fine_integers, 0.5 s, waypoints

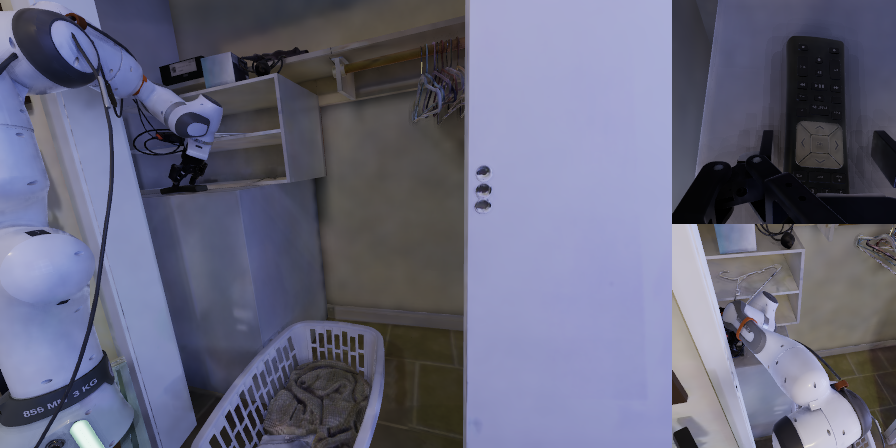R 376 509 834, -23 61 -76, 89 45 9, 73. Camera 81 -621 849, 67 71 -21, 71 -70 -10
37611,50934,83397,-12762,-21733,-5866,7287

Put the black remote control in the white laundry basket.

37239,50862,82834,-12650,-21833,-5932,1865
